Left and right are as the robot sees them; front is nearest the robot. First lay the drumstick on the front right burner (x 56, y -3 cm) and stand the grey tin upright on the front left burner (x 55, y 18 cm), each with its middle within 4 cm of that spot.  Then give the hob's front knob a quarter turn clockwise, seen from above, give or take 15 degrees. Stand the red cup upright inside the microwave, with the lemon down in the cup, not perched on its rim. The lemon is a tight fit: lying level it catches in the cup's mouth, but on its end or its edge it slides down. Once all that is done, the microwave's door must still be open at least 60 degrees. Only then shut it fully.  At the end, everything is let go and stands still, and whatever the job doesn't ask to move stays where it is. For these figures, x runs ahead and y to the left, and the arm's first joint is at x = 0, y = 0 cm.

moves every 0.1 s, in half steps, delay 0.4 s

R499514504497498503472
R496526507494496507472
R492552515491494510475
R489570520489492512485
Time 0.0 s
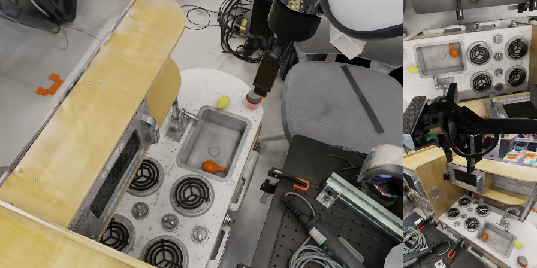C560 R530627352488599491453487413088e630544282

R486588525489492512495
R481596526491492510500
R479598528493494511500
R480576522496496509500
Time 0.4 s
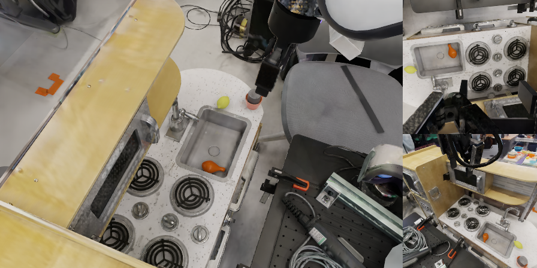C560 R530631353487599489454484412062e629544283

R482576523496496509500
R482576525494496509500
R481586526493494511500
R484572523496496509500
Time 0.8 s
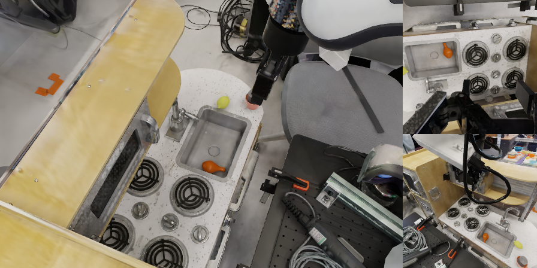C560 R529644357484597484458479412059e623544288

R483578527496496509500
R483580527496496509500
R483588531496496509500
R485574529498496508500
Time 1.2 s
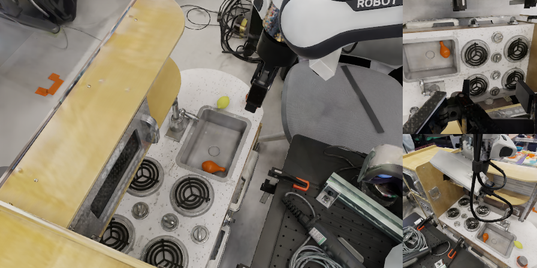C560 R527656360481596481460475412059e616544292

R482576533499496506500
R479578536498496508500
R476584540496494509500
R481572537498496508500
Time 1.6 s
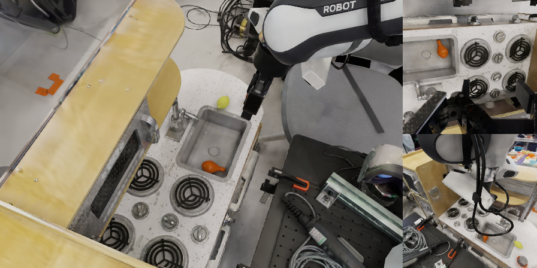C560 R526668362478595478463471412059e607545297

R484578541499496506500
R482580543498496508500
R479588544496496509500
R480574541498496508500
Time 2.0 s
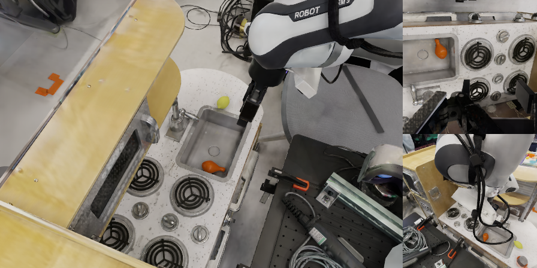C560 R525679365476594475466467412059e597548302

R480580541498496508500
R478582540496496507500
R476590542496496509500
R479576536496496507500
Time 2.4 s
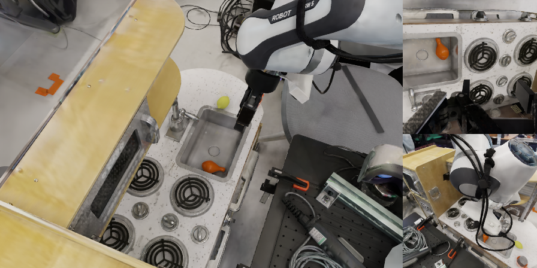C560 R524690369474592472468464412059e588553308

R479580536496496509500
R477582536496496509500
R475586537493496511500
R478572534494496509500
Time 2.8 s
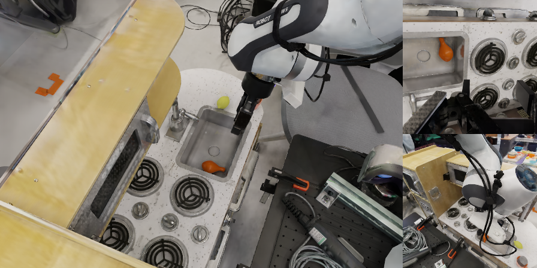C560 R523702373473591470470462412059e580560315

R476576533493496511500
R474580533493496513500
R472588532493496513500
R477574528493498511500
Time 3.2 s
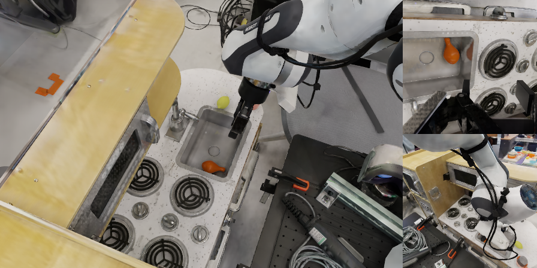C560 R522714376472590468473460412059e574569322

R475578527491496510500
R471580526491496512500
R469584526491496514500
R472574524493498513500
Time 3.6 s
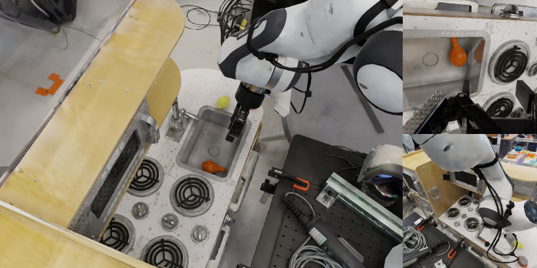C560 R521725380470589465476458413059e570578329

R475570521493498511500
R473560518493498511500
R472550514495498511500
R474540513495498511500
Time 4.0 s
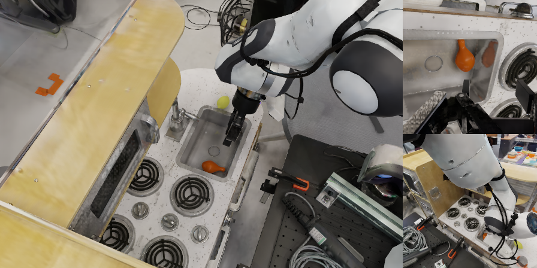C560 R519737383469587462478455414059e567589336

R477534511495500511500
R479526510496500509500
R481520510496500509500
R484518508496500509500
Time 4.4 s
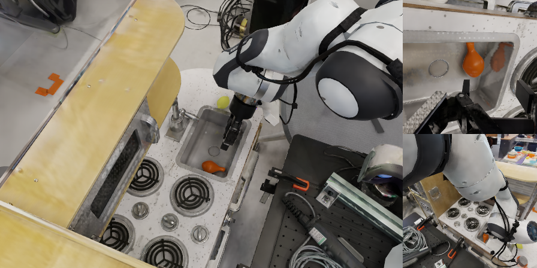C560 R517746384468586460480453414059e566598340

R484516507496500509500
R484516507496500509500
R486512505496500509500
R486508505496500507500
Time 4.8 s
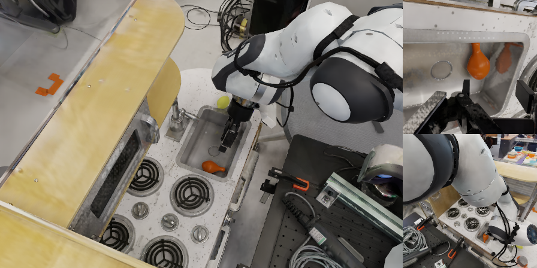C560 R516751385467585459482452414059e566603342

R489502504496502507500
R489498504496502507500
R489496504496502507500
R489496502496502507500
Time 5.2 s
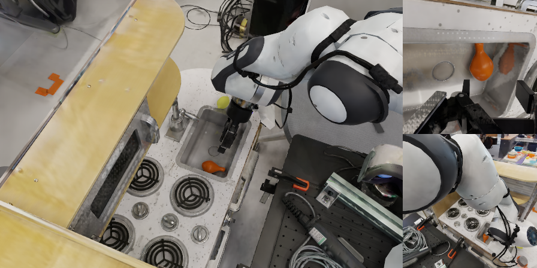C560 R516754385467585458482451414059e566606343

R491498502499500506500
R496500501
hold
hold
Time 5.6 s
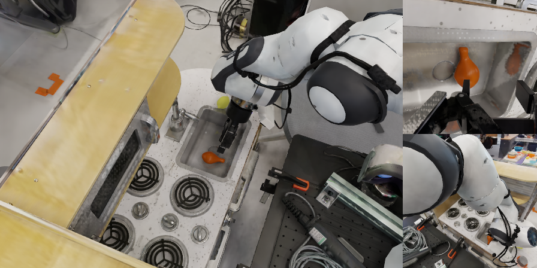C560 R515754386466584458483450415059e566607343

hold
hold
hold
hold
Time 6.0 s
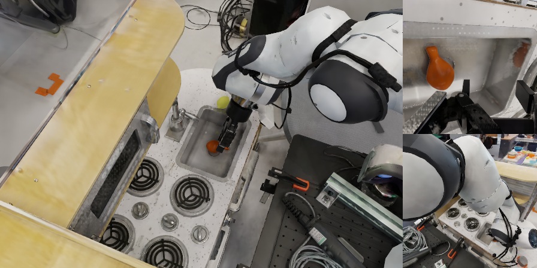C560 R514754386464583458484450415059e567607344

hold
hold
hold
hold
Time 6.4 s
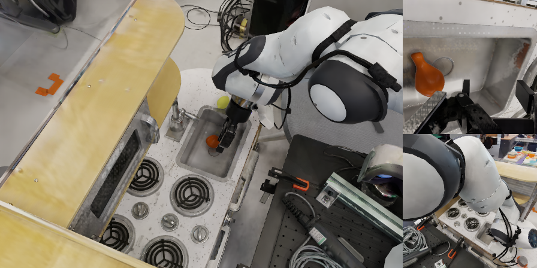C560 R514754386464583457484450415059e567607344

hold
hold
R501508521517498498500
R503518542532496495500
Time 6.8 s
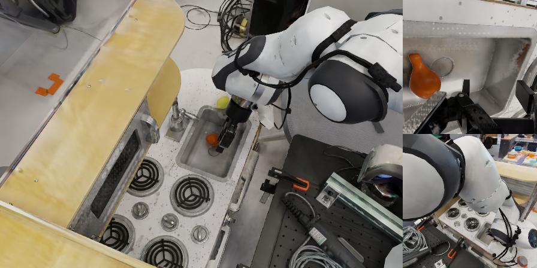C560 R514754386464583457484450415059e566607344

R504526561546494494500
R507532565553492492500
R510540564556492490500
R510544564556490490500
R503554550543492492500
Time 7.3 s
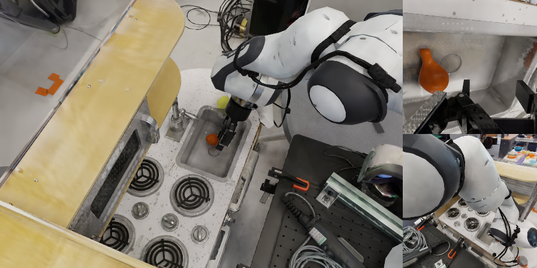C560 R514755390464586464485457411059e566607343

R498558534528496494500
R491558529517498498500
R488554524513500499500
R487546522508500500500
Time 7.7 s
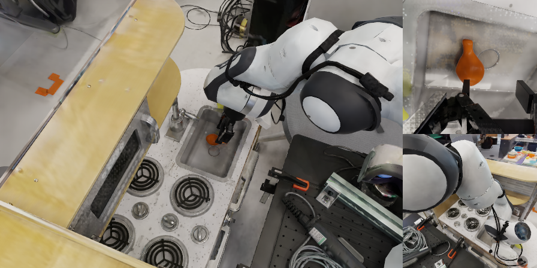C560 R514760400468594487488482402059e563610341

R486538517508500502500
R484530515506502501500
R487524513506502501500
R487522513
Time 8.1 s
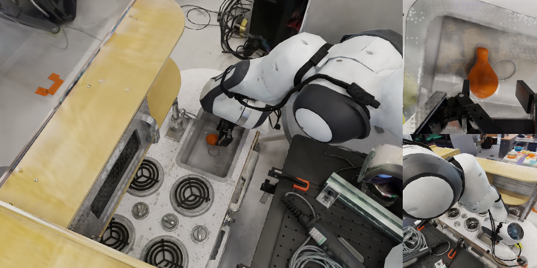C560 R514767402471595493490489401059e561616341

R489522512
R489522512
R491518510
R493512511
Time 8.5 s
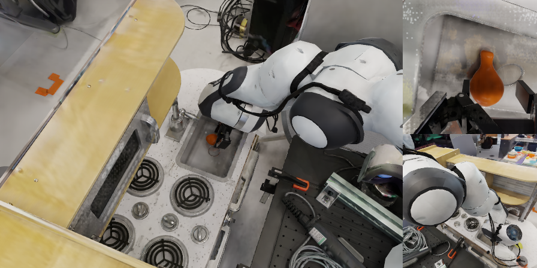C560 R513772402471595493490490401059e561621341

R494506509
R496502509
R496502507
R499502504
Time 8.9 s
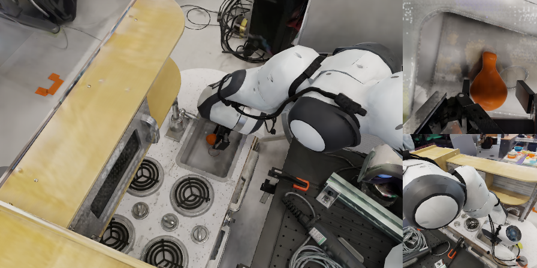C560 R512774403470595494491490401059e560624341

hold
hold
hold
hold
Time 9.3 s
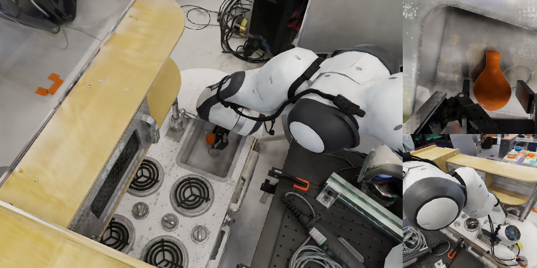C560 R511775404470595496490492401059e560625341

hold
hold
hold
R498498500500498500460
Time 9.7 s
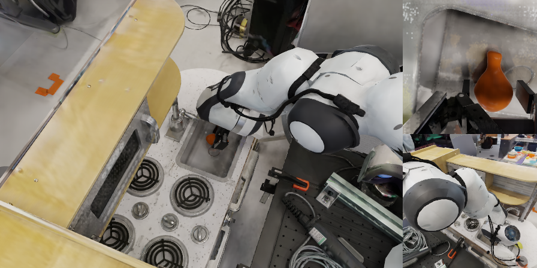C560 R511775404470595496489492401059e561625341

R500498500500498500460
R500498500500498500460
R500498498500498500460
R500500498500498498460
R502500499500498498460
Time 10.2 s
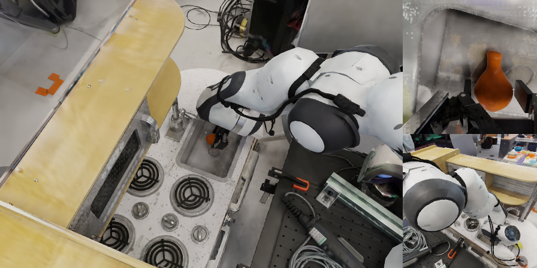C560 R511775404470595496489492401051e561625341

R502500499500498498460
hold
hold
hold
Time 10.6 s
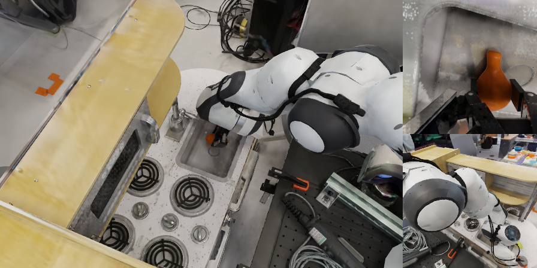C560 R511775404470595496489492401043e561625341

hold
R499478494500502500490
R499456487
R499416479500504500490
R497376469498506500490
R495346452498508500490
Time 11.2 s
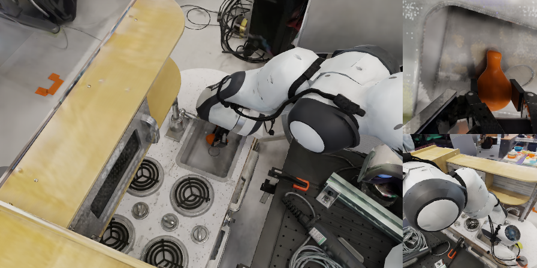C560 R511775404470595496489493401043e561624341

R496328437496508499490
R505366442496508499490
R505396427496506499490
R507424417497506497490
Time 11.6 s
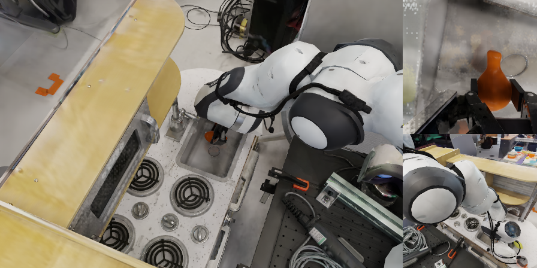C560 R509767404470595497489494401043e560618340

R499438407497508497490
R499454426498508500490
R490464422498508500490
R487472417498510501490
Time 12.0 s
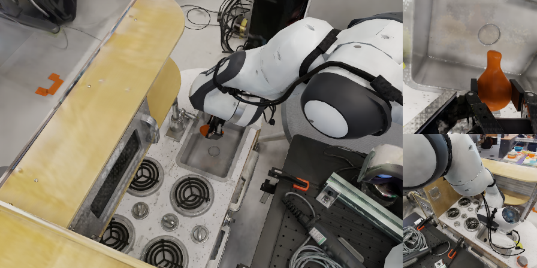C560 R506750397469595497488493401043e560601335

R480476409498510501490
R486478427498508501490
R485478425500508502490
R481478424500510502490
